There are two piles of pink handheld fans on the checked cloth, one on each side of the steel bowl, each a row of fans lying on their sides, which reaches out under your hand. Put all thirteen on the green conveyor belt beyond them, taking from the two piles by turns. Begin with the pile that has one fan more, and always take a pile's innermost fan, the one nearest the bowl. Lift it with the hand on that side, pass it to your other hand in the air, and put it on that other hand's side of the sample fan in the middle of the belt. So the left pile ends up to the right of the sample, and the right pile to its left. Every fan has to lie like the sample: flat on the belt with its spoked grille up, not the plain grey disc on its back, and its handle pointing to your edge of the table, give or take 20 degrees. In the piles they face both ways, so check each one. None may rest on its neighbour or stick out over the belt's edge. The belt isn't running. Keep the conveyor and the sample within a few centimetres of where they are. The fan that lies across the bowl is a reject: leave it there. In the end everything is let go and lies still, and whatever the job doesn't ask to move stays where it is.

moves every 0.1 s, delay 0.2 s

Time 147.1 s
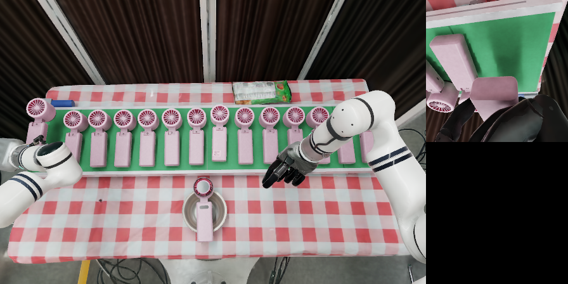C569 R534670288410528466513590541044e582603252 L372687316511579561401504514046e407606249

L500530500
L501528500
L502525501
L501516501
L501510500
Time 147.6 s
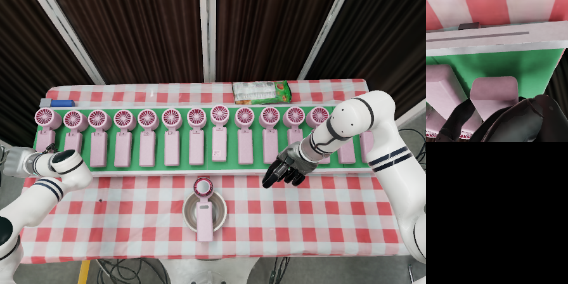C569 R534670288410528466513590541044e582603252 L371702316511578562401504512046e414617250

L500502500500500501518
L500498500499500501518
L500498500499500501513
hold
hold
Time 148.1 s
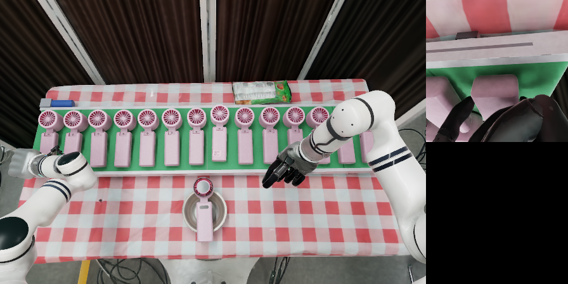C569 R534670288410528466513590541044e582603252 L371703317510578561401504512053e417620250

hold
hold
L500491499
L500480499
L496465494
L495457487
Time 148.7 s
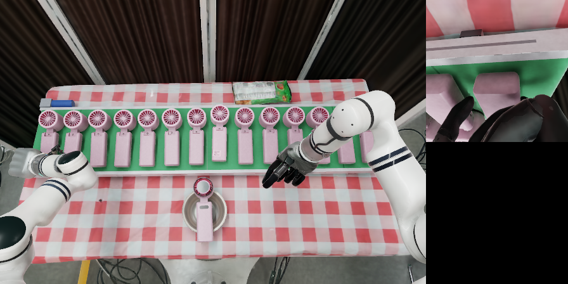C569 R534670288410528466513590541044e582603252 L373700316511579560401504513053e414616249

L493457470
L493461457
L491464448500499501534
L492463447500499501534
L493472460500499501518
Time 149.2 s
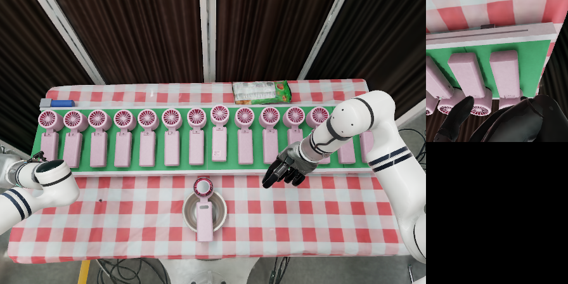C569 R534670288410528466513590541044e582603252 L373684303512578561401504513061e400601244

L494481474500499501505
L498491489
L497497496
hold
hold
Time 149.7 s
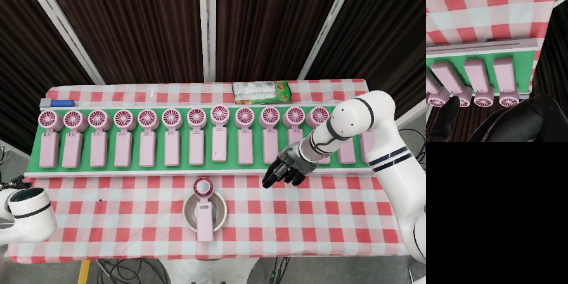C569 R534670288410528466513590541044e582603252 L372674289511579561401504513085e391591235

hold
hold
hold
hold
hold
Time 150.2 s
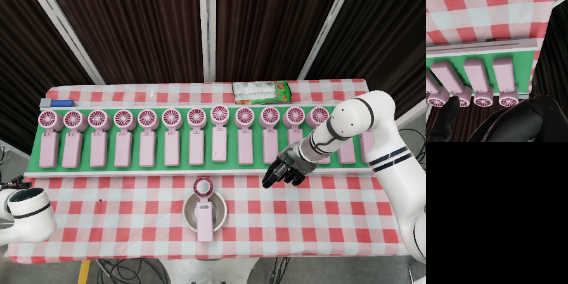C569 R534670288410528466513590541044e582603252 L371674289510579561401504512085e391591235

hold
hold
hold
hold
hold
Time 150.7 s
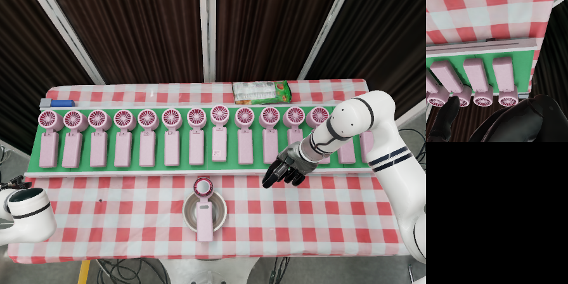C569 R534670288410528466513590541044e582603252 L371674289510579561401504512085e391591235

done
